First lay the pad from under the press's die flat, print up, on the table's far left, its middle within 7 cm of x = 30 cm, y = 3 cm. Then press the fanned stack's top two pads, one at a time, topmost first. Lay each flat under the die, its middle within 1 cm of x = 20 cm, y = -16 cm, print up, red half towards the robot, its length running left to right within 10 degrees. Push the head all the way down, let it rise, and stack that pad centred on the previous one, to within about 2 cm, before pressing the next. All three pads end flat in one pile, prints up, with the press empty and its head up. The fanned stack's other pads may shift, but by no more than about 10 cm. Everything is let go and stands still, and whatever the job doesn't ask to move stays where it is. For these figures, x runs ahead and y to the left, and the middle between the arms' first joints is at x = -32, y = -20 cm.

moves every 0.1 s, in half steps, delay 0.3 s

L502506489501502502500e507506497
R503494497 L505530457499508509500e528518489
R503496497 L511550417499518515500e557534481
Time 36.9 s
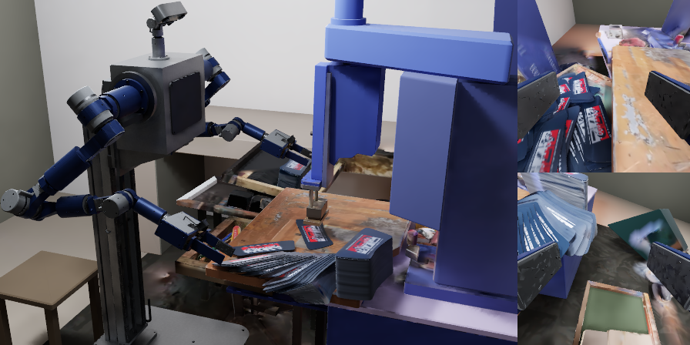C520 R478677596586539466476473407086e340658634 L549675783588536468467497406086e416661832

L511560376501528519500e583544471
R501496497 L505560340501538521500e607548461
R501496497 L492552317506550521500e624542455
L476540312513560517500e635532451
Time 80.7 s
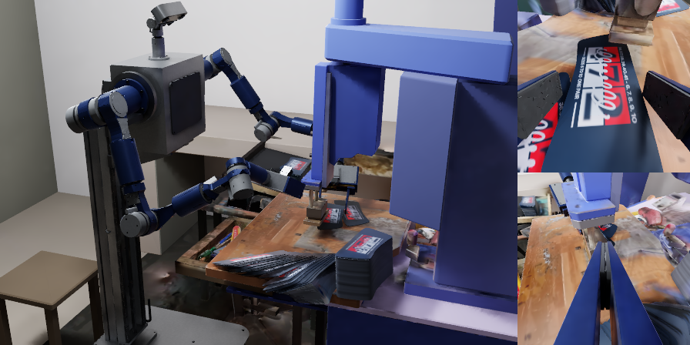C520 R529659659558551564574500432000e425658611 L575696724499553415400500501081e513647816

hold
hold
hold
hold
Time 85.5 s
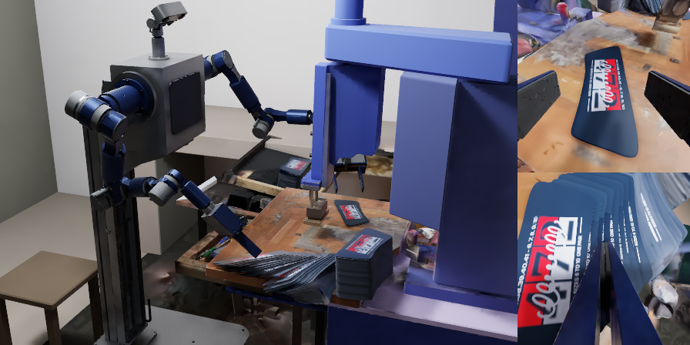C520 R498691625571569488529456415000e392663678 L579688737505553415400501494085e509647830

hold
R500504500
R500508500
R500510500
R500508500
R500506500
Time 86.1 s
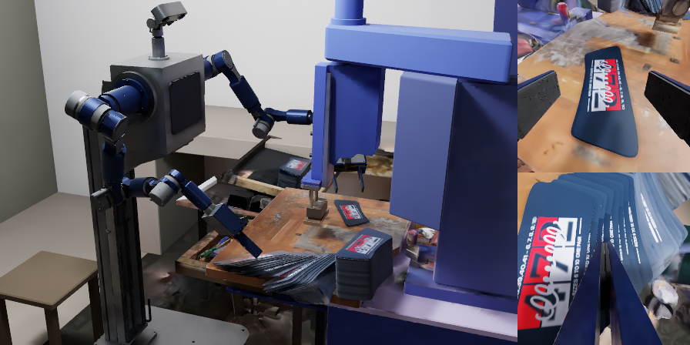C520 R498692625571569488529456415000e392663678 L579688737505553415400501494085e509647830

R500506500
R500508500
R500508500
R500506500
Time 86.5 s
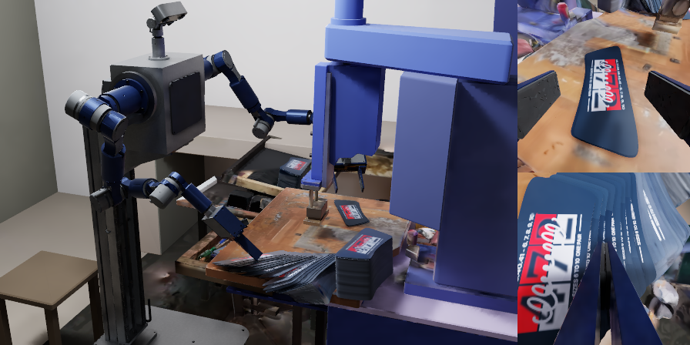C520 R498693625571569488528456415000e391663678 L579688737505553415400501494085e509647830

R500506500
R500508500
R500500500
R500500500
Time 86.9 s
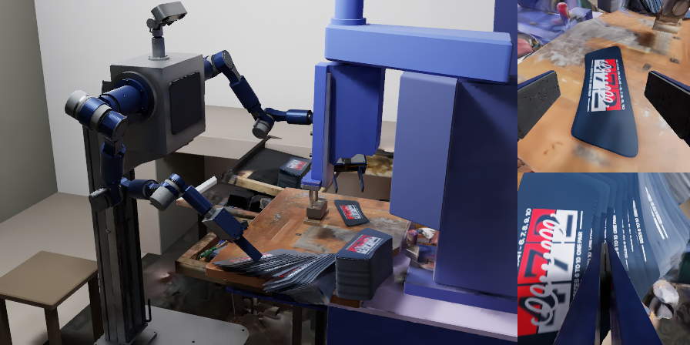C520 R499695625571569488528456415000e391663678 L579688737505553415400501494085e509647830

hold
hold
R493508520
R487516539
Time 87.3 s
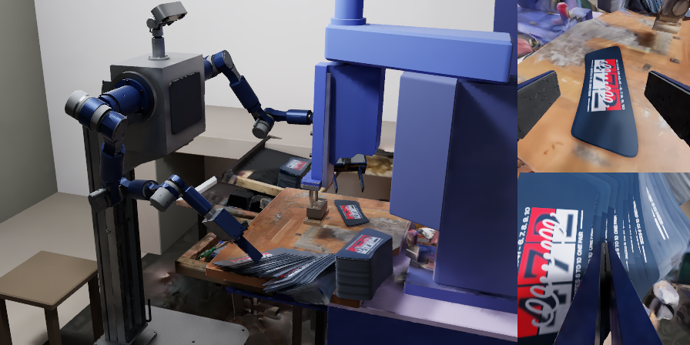C520 R499695625572569488528456415000e390663678 L579688737505553415400501494085e509647830

R482522549
R483522551
R484522547
R485524546
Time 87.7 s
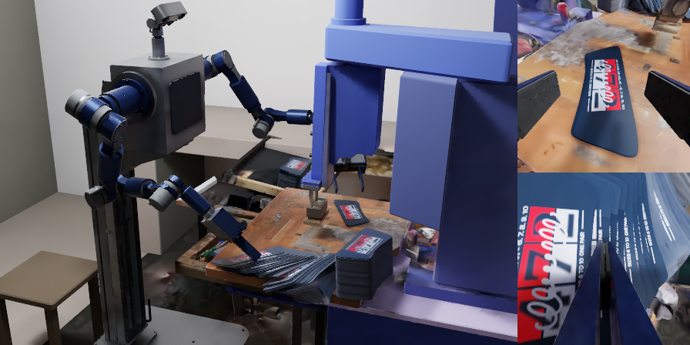C520 R497696631572568488528455415000e385660682 L579688737505553415400501494085e509647830

R482524549
R480528544e466474524
R484522538e475480518
R486518535
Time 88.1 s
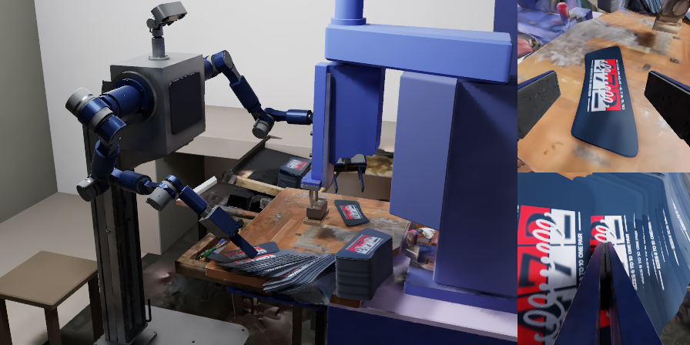C520 R495699639573567486527454416000e378655688 L579688737505553415400501494085e509647830

R490508523
R486496520e496484517
R494464502
R501474497
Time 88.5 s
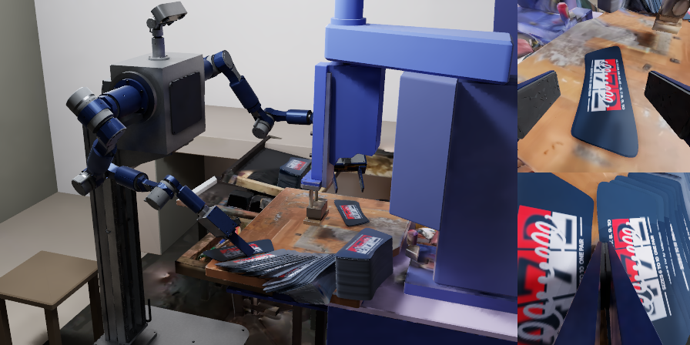C520 R493701645573567487527454415000e374652691 L579688737505553415400501494085e509647830

R504496499
R504504500
R506504500
R500500500
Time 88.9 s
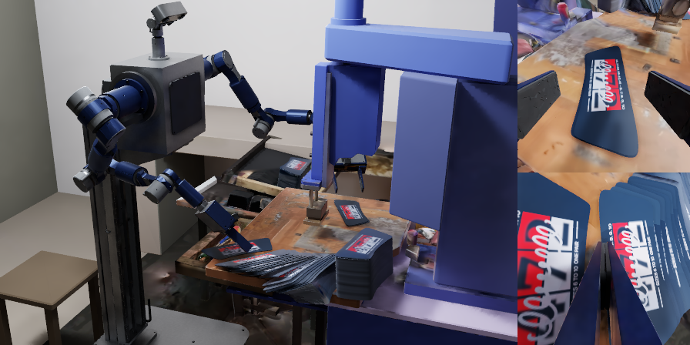C520 R491699647571569489529457415000e375650693 L579688737505553415400501494085e509647830

R500500500
hold
hold
hold
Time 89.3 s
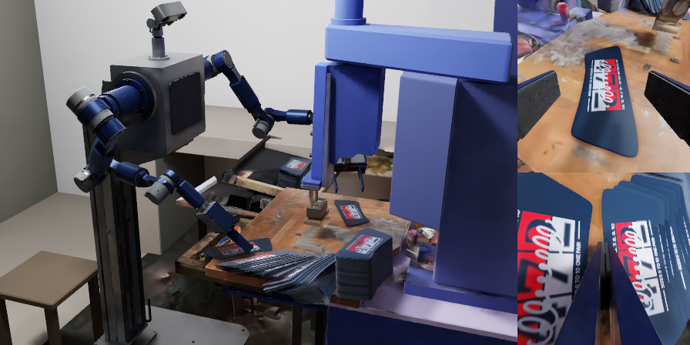C520 R492699647571569489529457415000e375651692 L579688737505553415400501494085e509647830

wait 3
R495492504514498497540
R490484508526498494540
R489484506528498494540
R488488507529498493540
R488490507529498493533
R489490506529500493512
R490488508531500490500
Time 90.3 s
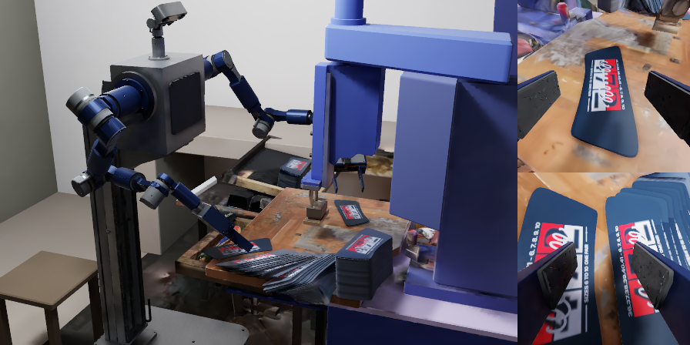C520 R489697648574567504529475408074e375655688 L579688737505553415400501494085e509647830

R488490507529500491500
R488490507529502491500
R488490507529504491500
R493496503518502495500
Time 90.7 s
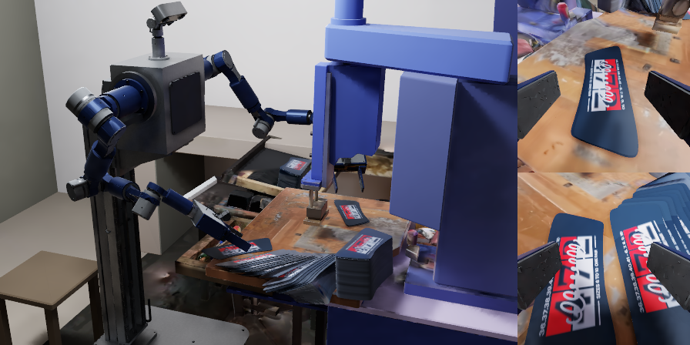C520 R487694650578560518528494404085e373659682 L579688737505553415400501494085e509647830

hold
hold
hold
hold
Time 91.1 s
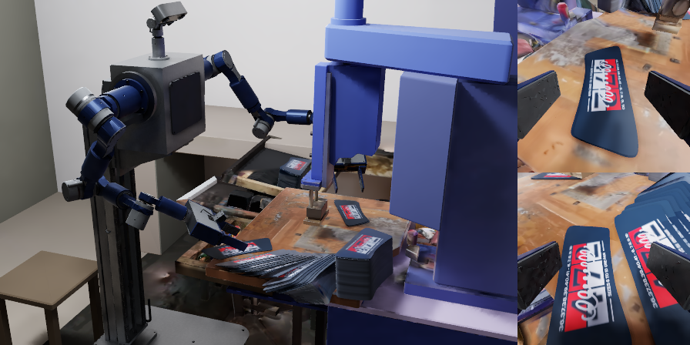C520 R486693651581554525526505404085e371660680 L579688737505553415400501494085e509647830

R486512508500496500500e488496502
R460536518500492500500e465488505
R455540517500492500500e461486504
R477518507e483494500
R496504500
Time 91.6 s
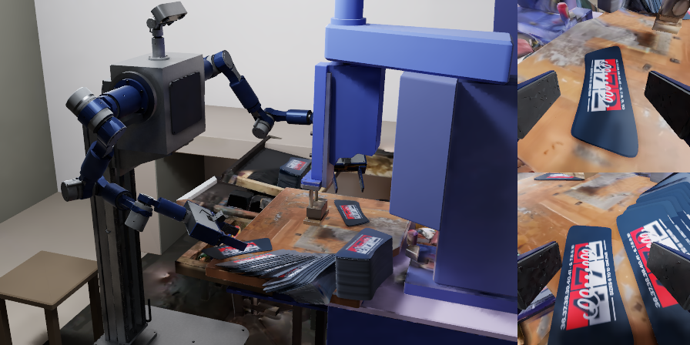C520 R482695653580553527529505405085e369660680 L579688737505553415400501494085e509647830

hold
hold
hold
R500504500
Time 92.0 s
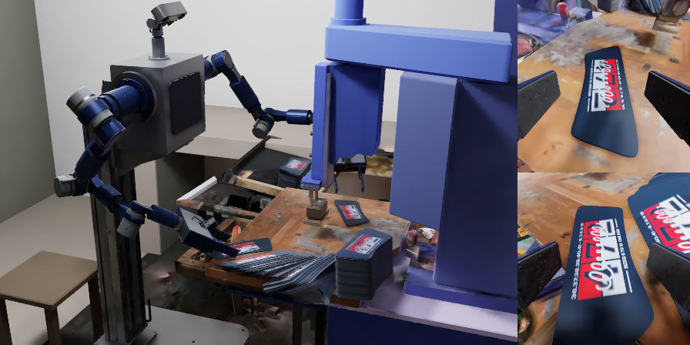C520 R479699653579554529531506405085e365658680 L579688737505553415400501494085e509647830

R500508500
R500508500
R500506500
R500506500
R500508500
R500500500
R500500500
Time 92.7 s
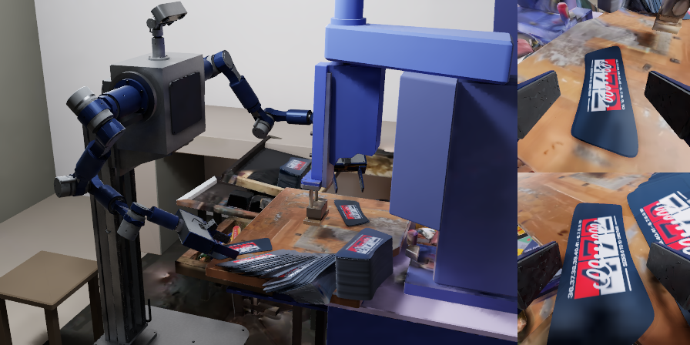C520 R479700653580553529531506405085e365658680 L579688737505553415400501494085e509647830

hold
hold
R497502508
R494504513
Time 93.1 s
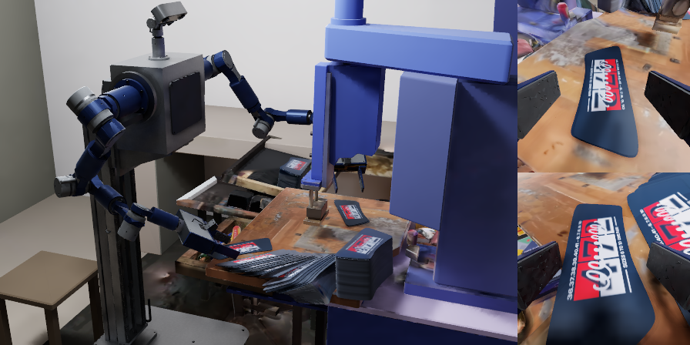C520 R479700653580553529531505405085e365658681 L579688737505553415400501494085e509647830

R494504513
R496502512
R495502510
R497504508
R496504506495496498500
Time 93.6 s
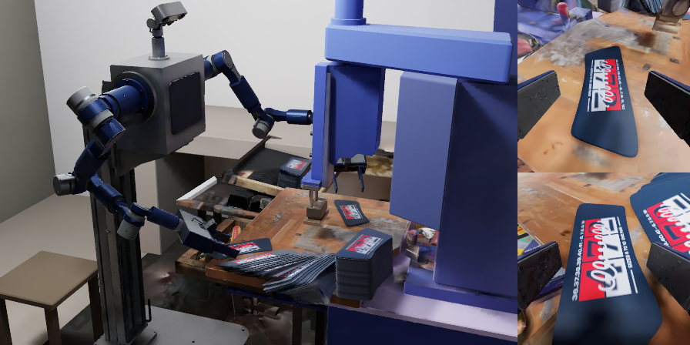C520 R479700655580553528531504405086e364657682 L579688737505553415400501494085e509647830

R494506507490494497500
R494506507493496498500
R497504503
hold
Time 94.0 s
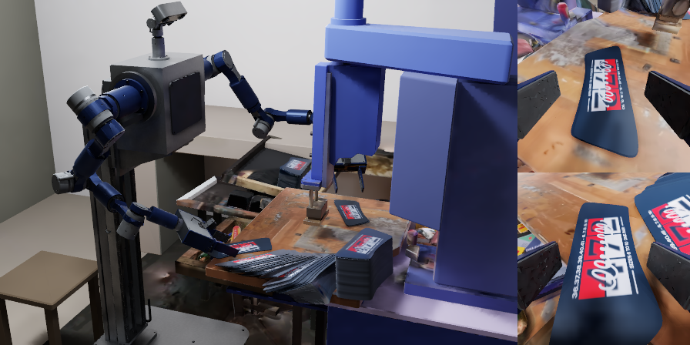C520 R478701656580553528533500406086e363656683 L579688737505553415400501494085e509647830

hold
hold
hold
R499502503497500499500
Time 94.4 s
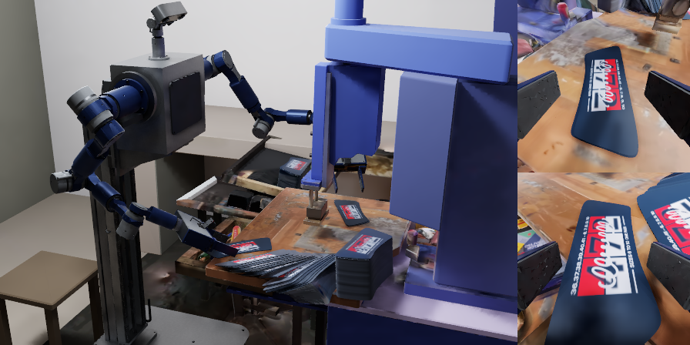C520 R478701657581552528533498406086e361655683 L579688737505553415400501494085e509647830

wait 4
R500502500500500500495
R500502500500500500495
R498502501500500500494
R499502503500500500494
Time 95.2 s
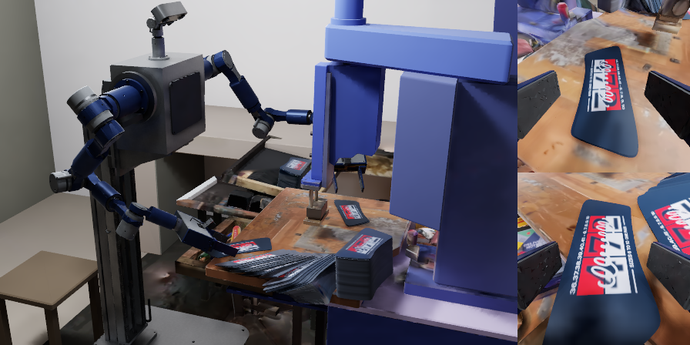C520 R478701657581552527533497406084e361655683 L579688737505553415400501494085e509647830

R501500502498500501494
R498500501498500501495
R498502501500500500495
R507474512500500500507
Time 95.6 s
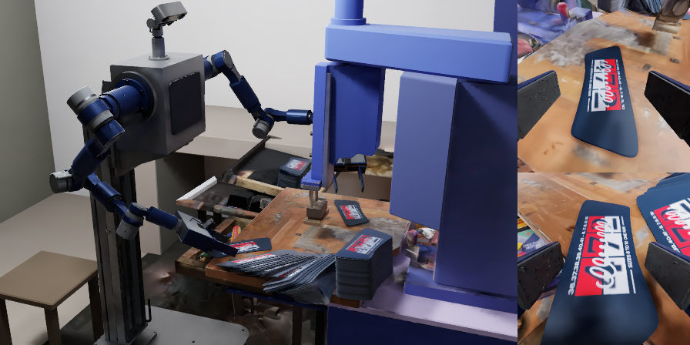C520 R478701657581552527533497406081e361655683 L579688737505553415400501494085e509647830

R515446522
R509464514
R503492501
hold
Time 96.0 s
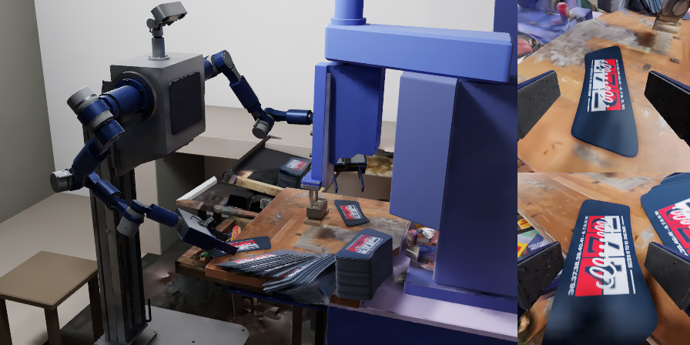C520 R479696660580553528534499406081e362654684 L579688737505553415400501494085e509647830

hold
hold
hold
R505498502499498498500e502504495
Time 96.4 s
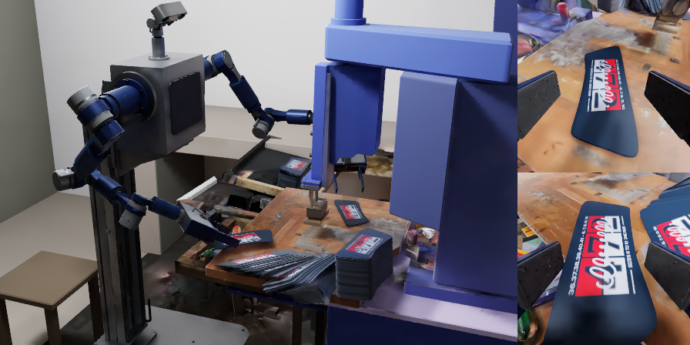C520 R479695660580553528534499406081e364654685 L579688737505553415400501494085e509647830

R521500511503494497500e513516484
R541504523507488495500e532532471
R562504534508482493500e548544456
R575502540509476490500e562548444
R585498545509472490500e579550432
R587496542506470493500e589546425
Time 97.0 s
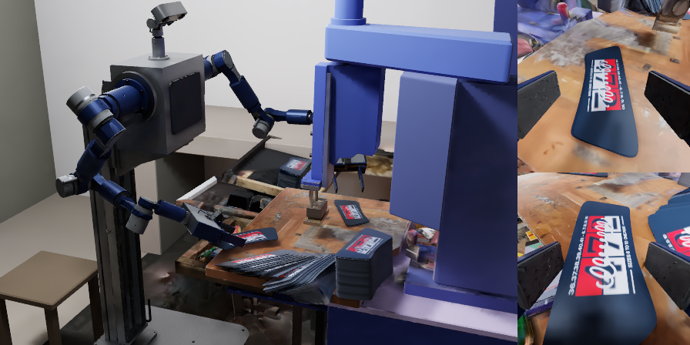C520 R487697665579549536541501409081e370659679 L579688737505553415400501494085e509647830

R585496538502466495500e599538417
R584494530497466497500e607526415
R580492519494468500500e610514411
R571492507493472503500e605500415
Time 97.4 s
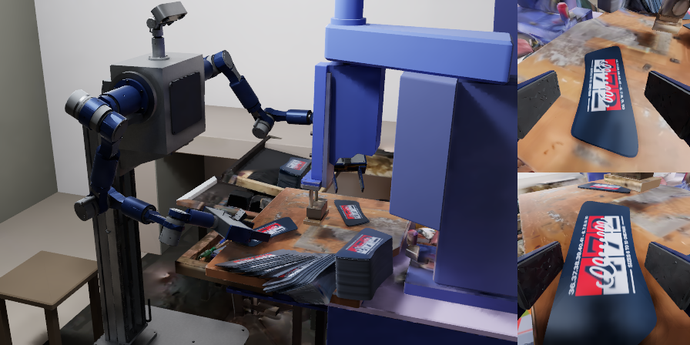C520 R505697674570543557561504421081e387668664 L579688737505553415400501494085e509647830

R562492496491476504500e598488420
R553492486489480504500e585482431
R542492480489484504500e572478443
R529494480491488504500e550480457
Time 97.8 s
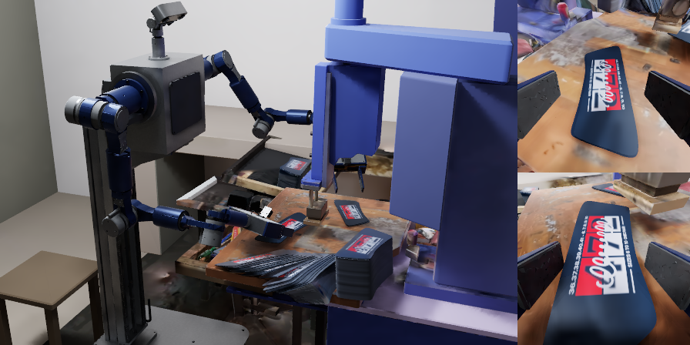C520 R520696677556547568577502436081e408670647 L579688737505553415400501494085e509647830

R519494488494494502500e531486475
R507496495e510496492
hold
hold
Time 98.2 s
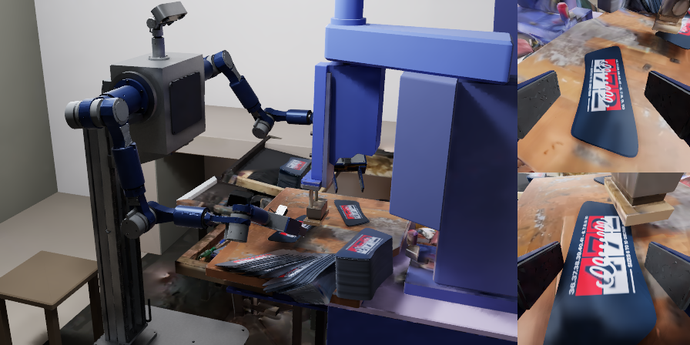C520 R527694673549553569582500443081e420666638 L579688737505553415400501494085e509647830

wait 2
R504502500e504498499
R515506501500498500500e518492495
R527510503500494500500e534484494
R538512505500492500500e548474490
R543512507500490500500e556468489
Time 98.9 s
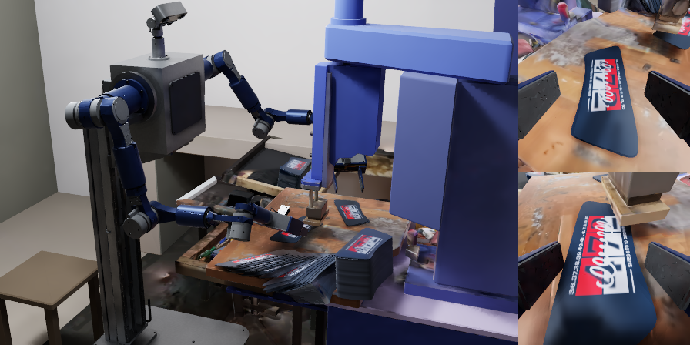C520 R527696673547554570582501443081e423665636 L579688737505553415400501494085e509647830

R545510511502488499500e562460489
R542508516502488499500e562456489
R536506521500488500500e560452490
R528504524499486498500e556450489
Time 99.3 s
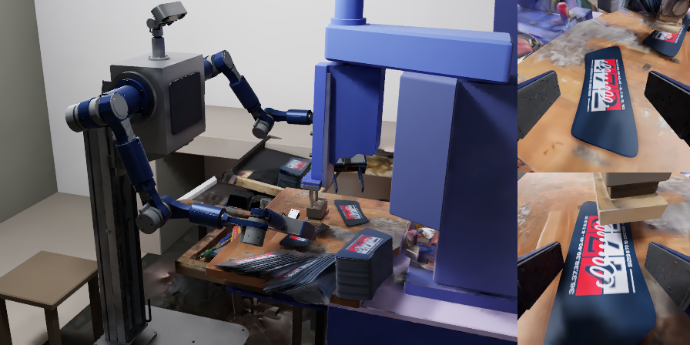C520 R535699675541554573587501450081e433659634 L579688737505553415400501494085e509647830

R522500524500486500500e550450492
R514498520500488500500e543456494
R509496518500492500500e528468496
R505496509e516480496
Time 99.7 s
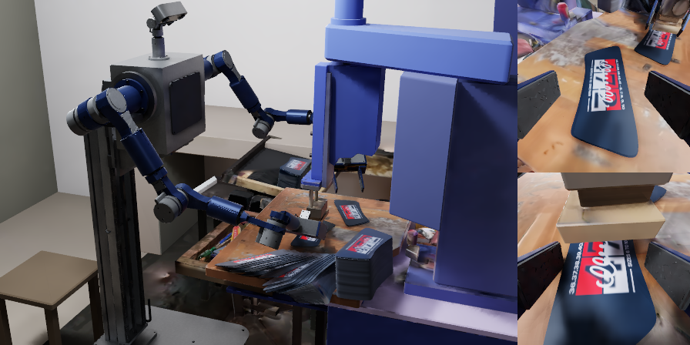C520 R541701679534553577591501459081e444650632 L579688737505553415400501494085e509647830

R503498503e506492500
hold
hold
hold
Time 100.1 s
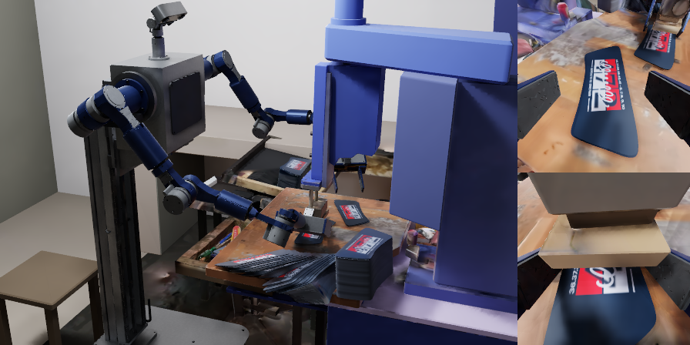C520 R543700682531553579593501462081e449645631 L579688737505553415400501494085e509647830

hold
R500500500499498498514
R500500500499498498505
hold
hold
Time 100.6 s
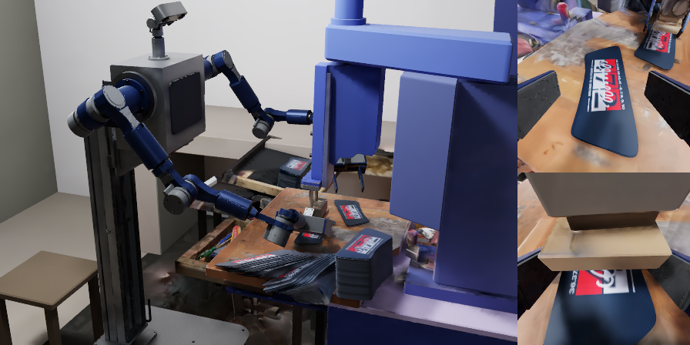C520 R543700682531553579593500463084e449644631 L579688737505553415400501494085e509647830

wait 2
R498484494
R496468489
R489464470
R483464451
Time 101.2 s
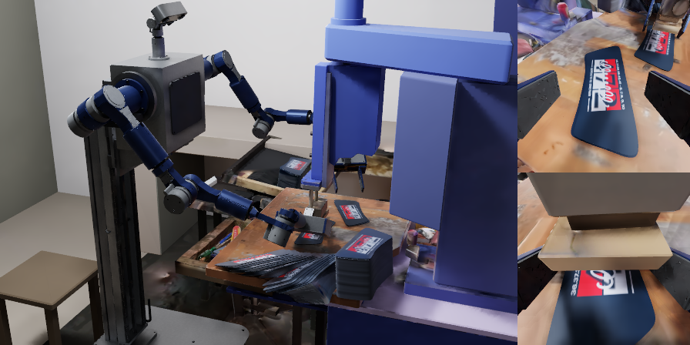C520 R543698681531553579593501463085e449645630 L579688737505553415400501494085e509647830

R481466445
R482464447
R490480468
R497498493
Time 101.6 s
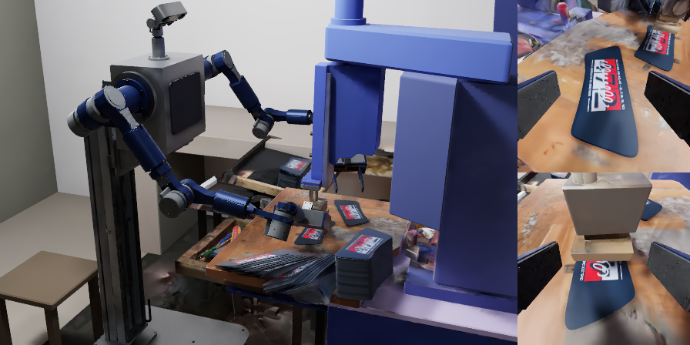C520 R540690673531553579593500463085e447647628 L579688737505553415400501494085e509647830

hold
hold
hold
hold
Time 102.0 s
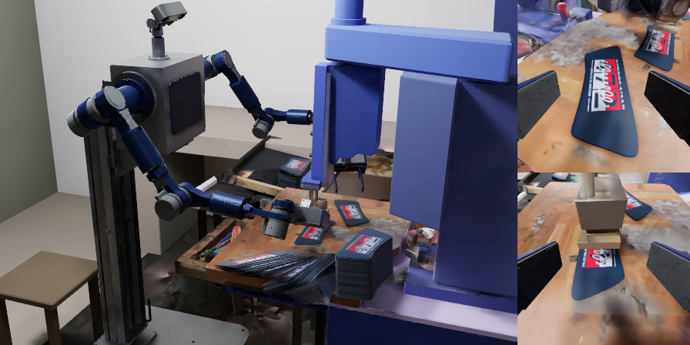C520 R539687668532553578593500463085e445648625 L579688737505553415400501494085e509647830

R503488501506504498460
R506476504511506496460
R505470502513508495460
R504466500515510494460
R504468500514510492467
R504468500514510492482
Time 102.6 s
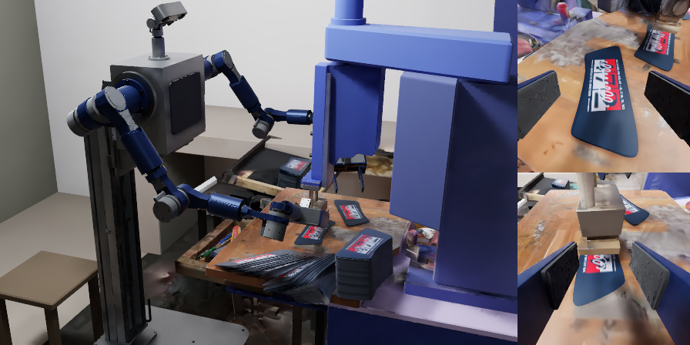C520 R540683669536547580591500459033e443650626 L579688737505553415400501494085e509647830

R507476506513510495500
R509484514511510494500
R510484520509506495500
R510484522507504497500
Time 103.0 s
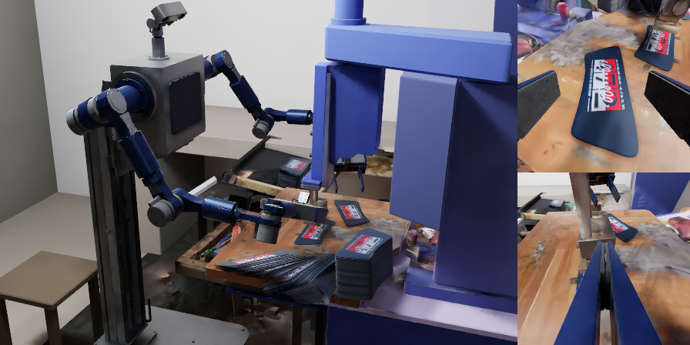C520 R541677669544537582588500453000e440654629 L579688737505553415400501494085e509647830

R509484524
R510484526
R510482526
R509482524
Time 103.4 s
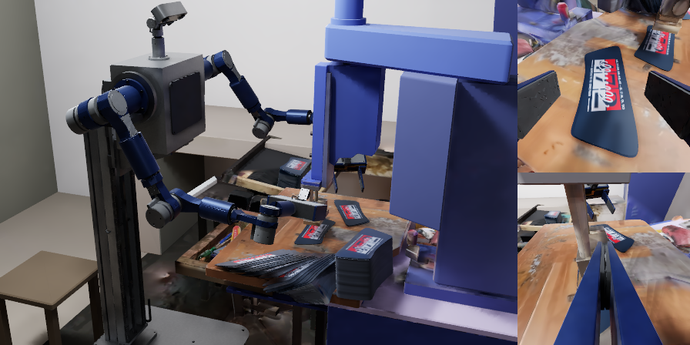C520 R543673674548531582586501449000e439655634 L579688737505553415400501494085e509647830

R505488513
R501496504
hold
hold
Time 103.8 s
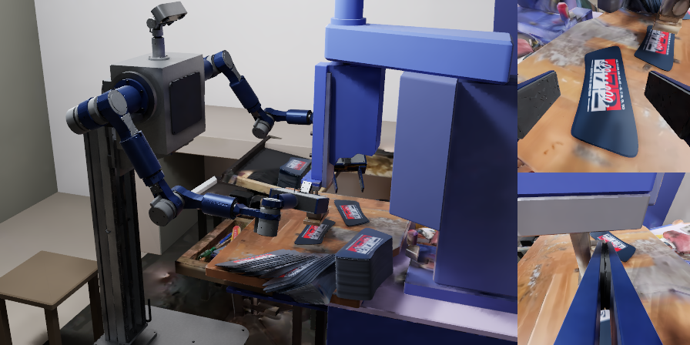C520 R545671679548531582586501449000e440655636 L579688737505553415400501494085e509647830

R500508500
R500516500
R501520502
R501512502
R500512500
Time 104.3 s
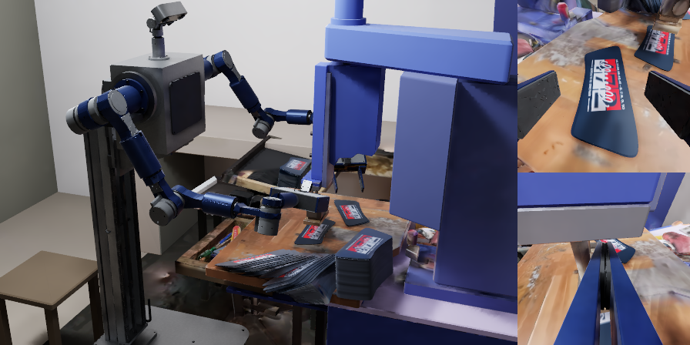C520 R545672679548531582586500449000e440654636 L579688737505553415400501494085e509647830

R500516500
R501518502
R501512502
R500512500
